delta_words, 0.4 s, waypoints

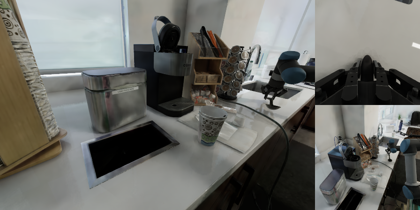R 768 272 802, 24 92 31, 81 -1 -59, 25. Camera 305, 1 40 91, 100 -3 0

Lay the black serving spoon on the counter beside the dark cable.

R left 1 down 4 near 1 tipaway 0 close 25
